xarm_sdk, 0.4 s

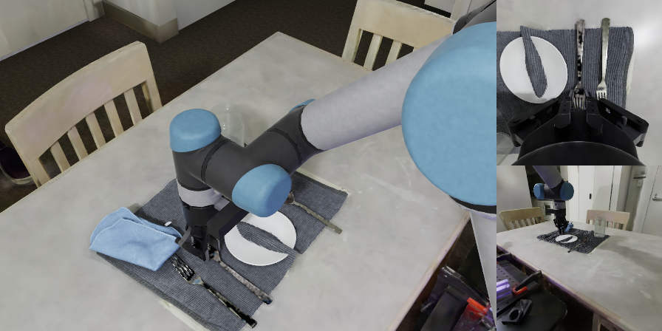R 566 119 34, -3 0 -100, 0 100 0, 21. Camera 161 497 803, 45 -54 -71, -77 -63 0
arm.set_servo_cartesian([566.2, 118.7, 33.8, 179.9, -1.7, 179.8])
arm.set_gripper_position(213)

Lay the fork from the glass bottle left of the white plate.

arm.set_servo_cartesian([565.3, 119.1, 31.8, 180.0, -1.7, 179.8])
arm.set_gripper_position(353)
